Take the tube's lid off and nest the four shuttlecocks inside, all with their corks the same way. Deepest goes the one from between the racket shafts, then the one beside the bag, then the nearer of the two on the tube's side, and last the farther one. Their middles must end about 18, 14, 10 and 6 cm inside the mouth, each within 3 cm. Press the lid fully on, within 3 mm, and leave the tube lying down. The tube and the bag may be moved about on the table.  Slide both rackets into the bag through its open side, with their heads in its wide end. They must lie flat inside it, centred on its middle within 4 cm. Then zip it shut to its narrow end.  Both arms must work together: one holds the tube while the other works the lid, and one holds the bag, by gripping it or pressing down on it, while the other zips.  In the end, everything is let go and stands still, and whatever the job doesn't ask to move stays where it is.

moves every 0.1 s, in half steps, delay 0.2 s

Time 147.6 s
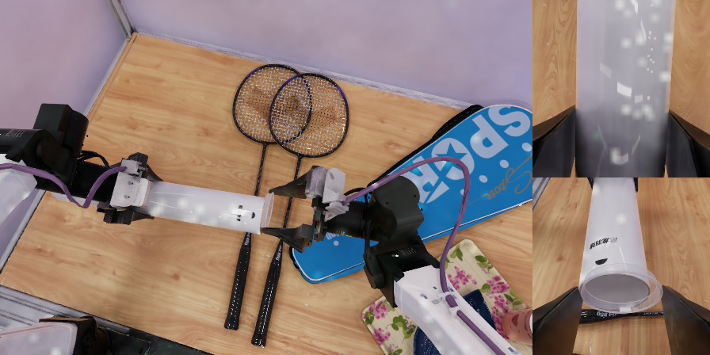C568 R498641289403512522522498598065 L448654299576565497482517403064

R488524493493498498490 L509494496
R503524489492498494490 L509494496
R519524487492498492490 L509494496
R519524485492498492490 L509494496
R529520484491498490490 L507492496
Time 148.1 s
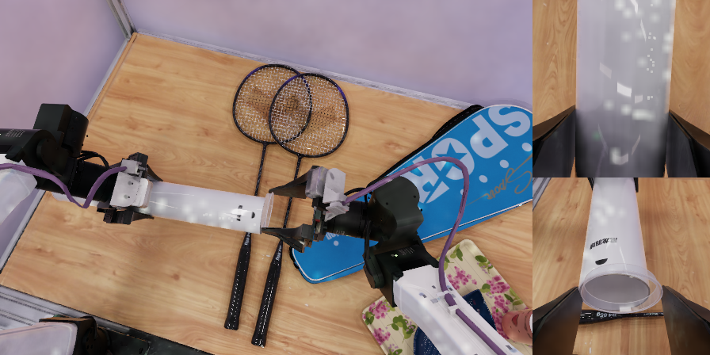C568 R498641288403512522522498598065 L448654299576565497482517403064

R535514485493500489490 L504494499
R539510484493500489490 L502494499
R533508485494500491490 L499496502
R534510487490500492490 L495496505
R534512489489500490490 L495498505
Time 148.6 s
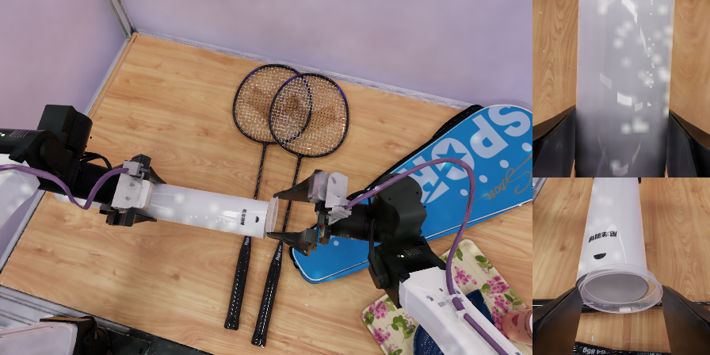C568 R501643287403516520520497598065 L450654298577564495481515403064

R534510489490500492490 L497498505
R530498490496500493490 L489506505502498508490
R531486492 L483512506504498514490
R527478493 L483512505504500514490
R522472496 L483512506504500514490
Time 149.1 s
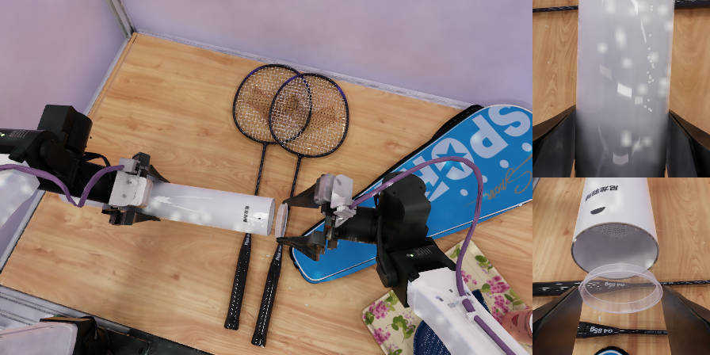C568 R505648285405522520521503598065 L452652298581559495482516403064

R515470496506498500490 L483512506504500514490
R514470496506496500490 L485510506505500511490
R512470497506498500490 L489506505504500507490
R512468499506498500490 L493502504
R512472497
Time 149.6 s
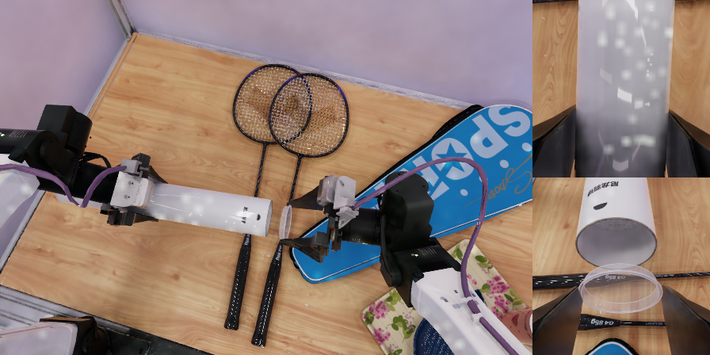C568 R506647285405523520521502598065 L450653298578563495482515403064

R508484498
R503498497
R499506498 L502496501
R500506500
R500506500
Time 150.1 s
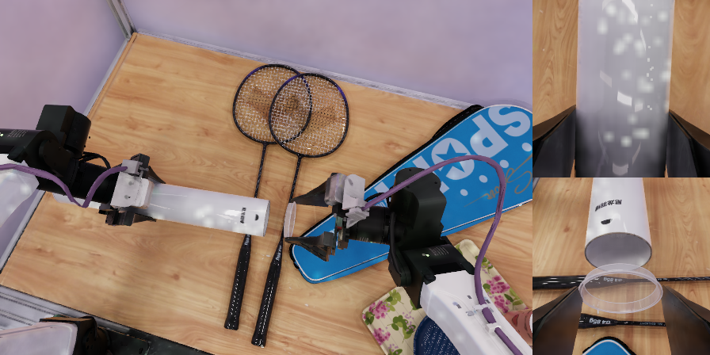C568 R508643285405522520520500598065 L449654298577564496482515403064

R499504502
R499504502
R499504502
R499504502
R499504502
R499504502
R486512502498500492490
R474520503496500486490
R468524504495502483490
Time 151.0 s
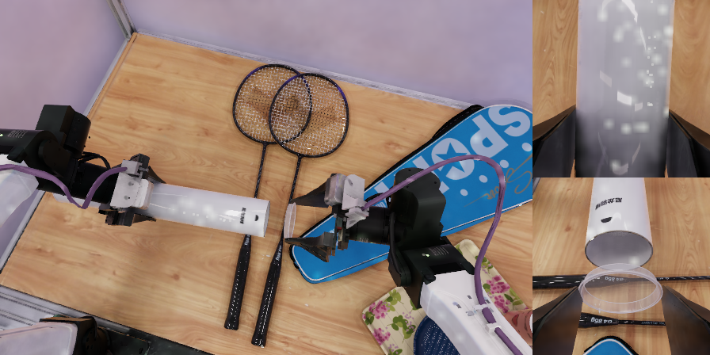C568 R507643285405523520520500598065 L449654298577564496482516403064

R461534502495502481490
R467536500494504483490
R472532505495504487490
R475526509496504491490
R473520509497504495490
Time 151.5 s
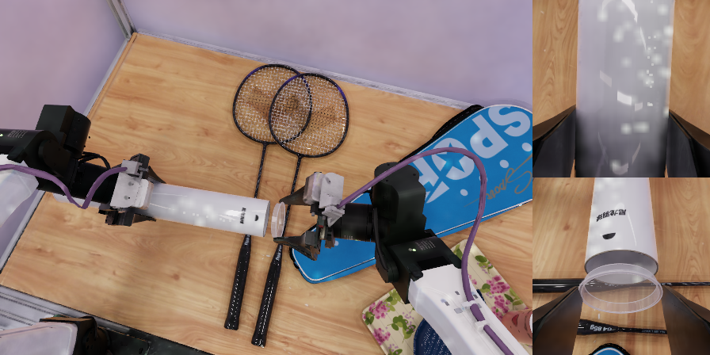C568 R502645285406529519519499598065 L449654298577564496482516403064

R477512508497504495490
R479502506
R478492504
R477488500
R476492496499498502490 L503498497
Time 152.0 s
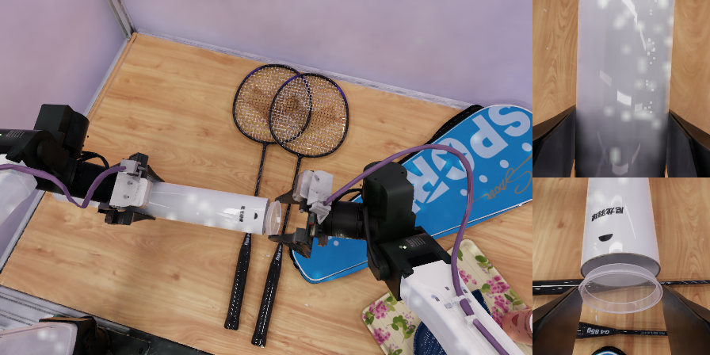C568 R500646287407531521522499598065 L449653299577564497483516403064

R476492494500498506490 L503498497
R476494494502498516490 L503500497
R474496494504496524490 L503498497
R473502493508496531490 L505500497
R473498493509494535490 L507498494
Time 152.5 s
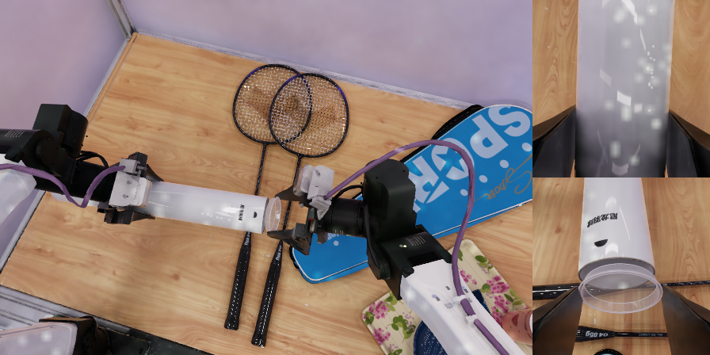C568 R500645288407528523524501597065 L448654299577564498483517403064

R480500495509496525490 L505498495
R482494494506496517490 L507496494
R484492494504496509490 L509496496
R486492493506496507490 L509496494
R486496493503496505490 L507498494
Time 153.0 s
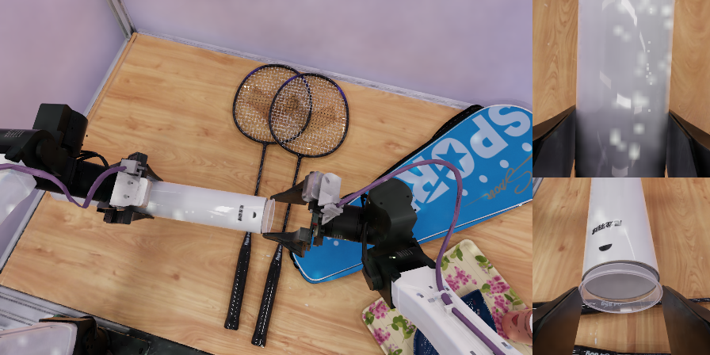C568 R498646288404515522523501597065 L448654299576565498483517403064

R488500493 L505498495
R488506495 L503500495
R491506496 L501500496
R491506496 L501502496
R491506496 L501500496
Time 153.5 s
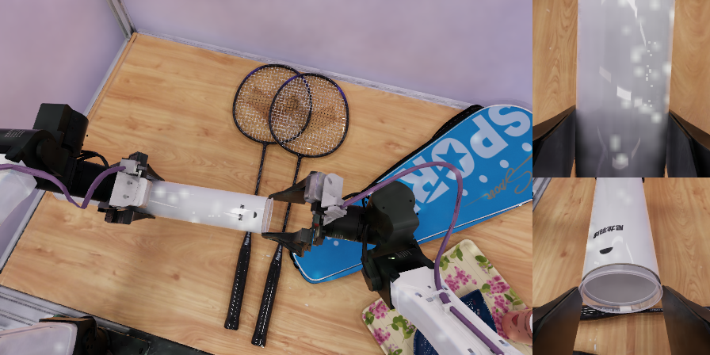C568 R498644287403512521521500598065 L449653299577564497482518403064

R491506496 L501500496
R493506496 L501500496
R493506496 L501500496
R493506496 L501502496
R491506496 L501500496
R493506496 L501500496
R493506496 L501502496
R469508502 L501502496
R448508505 L501500496
R428508510 L501500498
R415500514 L507498496
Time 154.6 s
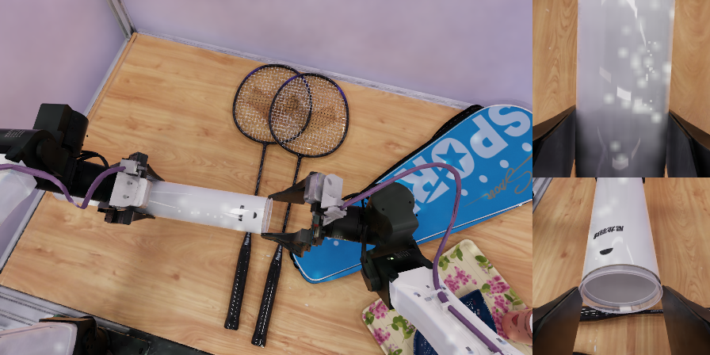C568 R497646287403512521521500598065 L448654299576565497482517403064

R403488515 L517492495498502492490
R394478513506498500490 L527488493496504486490
R388470513507498502490 L539482490497506480490
R383466510509498502490 L551476482493506473490
R395462503509496504490 L564474477491508467490
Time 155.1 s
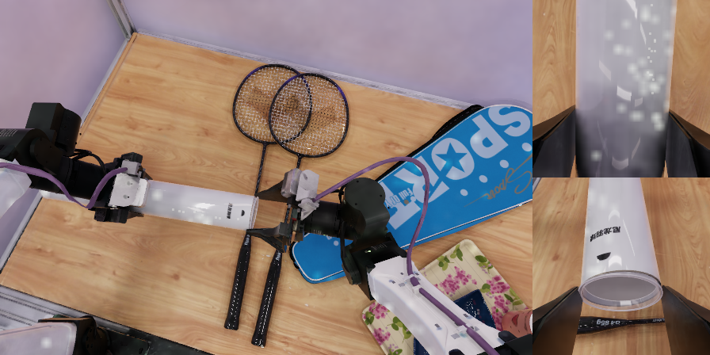C568 R489651291404515522523503597065 L440657302567575502484517403064

R407458493510494506490 L575470470490512463490
R420450486510492506490 L580468467489512457490
R424442485513490509490 L586466465488512455490
R426440484515488509490 L586466465488512454490
R426438484515488511490 L586464465488512454490
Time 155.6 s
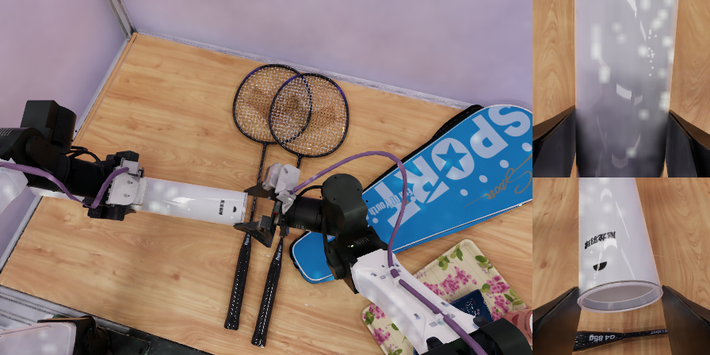C568 R485655294405519526527506596065 L438658303562578504484518403064

R425436482515486511490 L586466465486512454490
R425434482517486510490 L586466465486512454490
R439432479517486510490 L585464463486512454490
R453430477518484512490 L585466463486512454490
R476428471518484512490 L585466463486512454490
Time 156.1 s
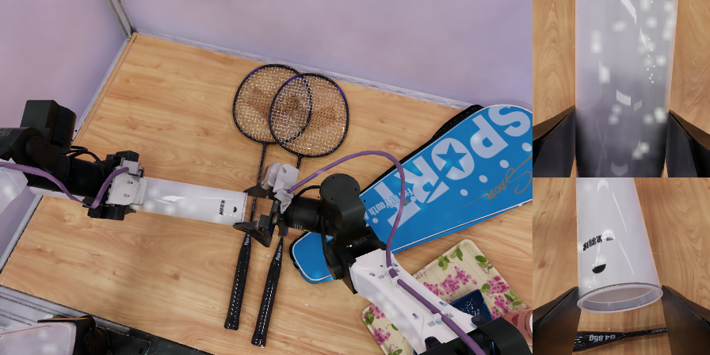C568 R485655294406520526528507596065 L438658303562578505484519403064

R500428469518486512490 L585466463486512454490
R498428468518486512490 L587466463486512454490
R512424468520484511490 L582466466488510454490
R518424473521484511490 L573468471489508457490
R523424471521484511490 L567470472489508459490
R516426473521484511490 L558474477491506465490
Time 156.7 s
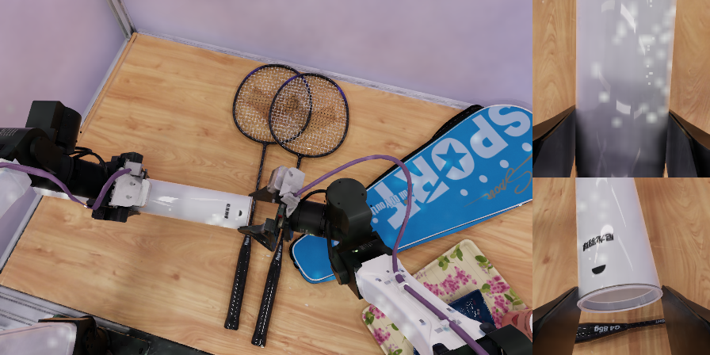C568 R488655292406520527529508595065 L441657302566575501482518403064

R514430476521484509490 L549478481492504469490
R515436478521482509490 L541480483493504473490
R517440477520482507490 L537482484492504477490
R519446477519482508490 L535484483493504479490
R521452476518484506490 L529488484493502481490
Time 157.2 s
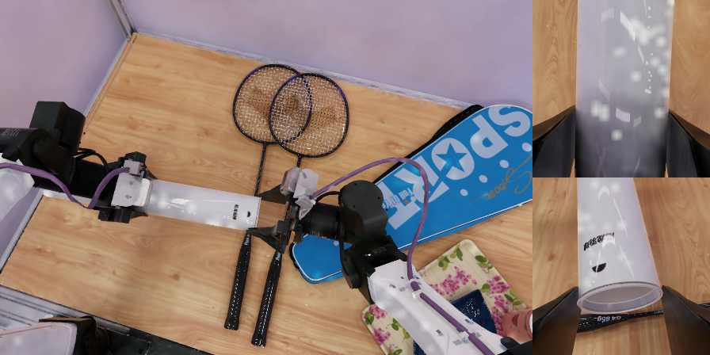C568 R492652291405518527529507595065 L445655301571570500482518403064

R521456476518484506490 L523490486494502483490
R521460476518484504490 L520492489496502485490
R517464479516484504490 L514494490495502489490
R515470479515486502490 L512494491496502491490
R511474480515486502490 L508496492496502493490
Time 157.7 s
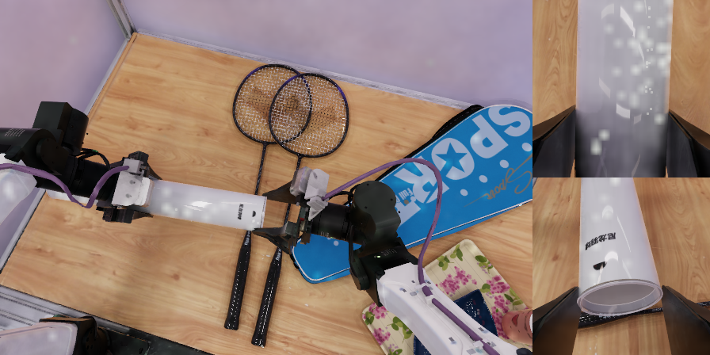C568 R494648290405516526528506596065 L448654300574567498482517403064

R512474482515486502490 L509496494498502492490
R512474484515488502490 L507496494498500492490
R511476485515488502490 L507496496498500492490
R509478487515490500490 L506496498
R508482490513490501490 L504496501
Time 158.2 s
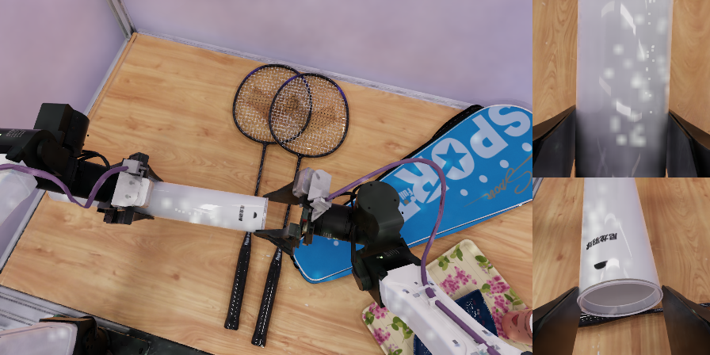C568 R495647289404514525526506597065 L449654299576565497482516403064

R504490493510492499490
R500498494506492500490 L496502501
R498502494504494499490 L494504502
R499502496 L492504502
L493504504
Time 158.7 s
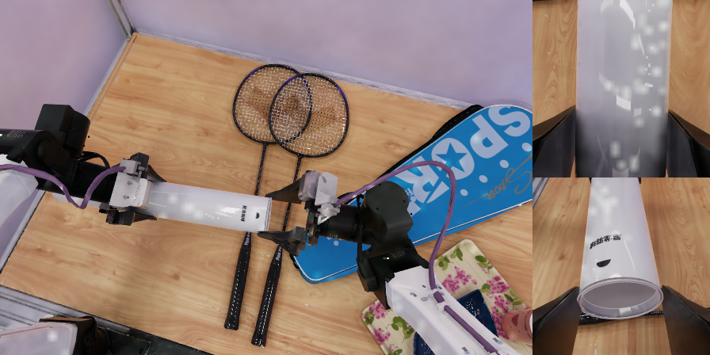C568 R496645288403513522522501598065 L450653298578562496482517403064

L493504506
R499504502 L493504506
R499504504494504500490 L494504508
R499504504494504500490 L494504508
R499504504494504500490 L494504508
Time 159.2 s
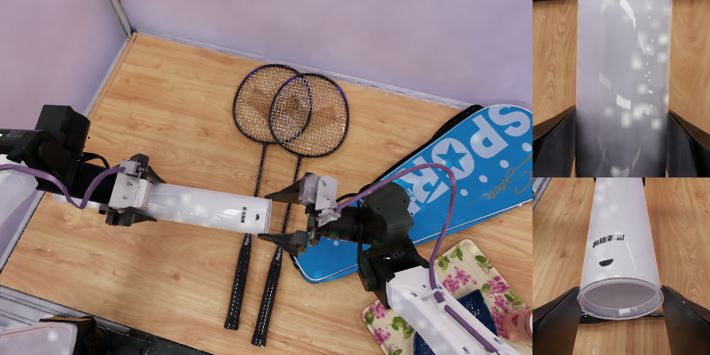C568 R496645287403512520520498598065 L450653298578562495482516403064

R499504504494504500490 L494504508
R499504504494504500490 L494504508
R499504504494504500523 L494504508
R499504504494504500523 L494504508
R499504504494504500522 L494504508
R502502508496506499500 L492506508504500507490
R504502509496506499500 L490508509506500509490
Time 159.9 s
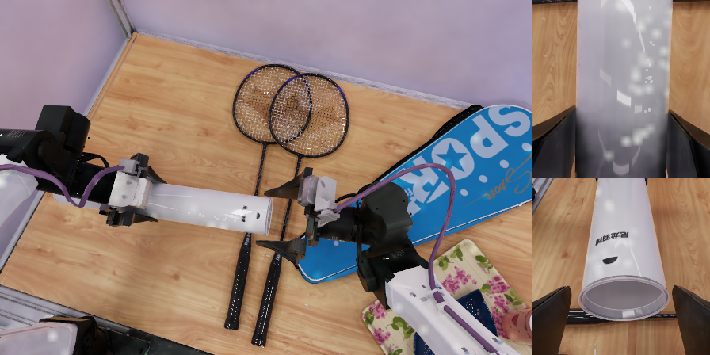C568 R495645286403512519519498598087 L451652298579561495483515403064

R504502509496506501500 L490508509506500509490
R504500509498506501500 L490508509506500509490
R532498504 L490508509506502507490
R559496497 L491506506504502507490
R574506474499504488500 L493504504503502505490
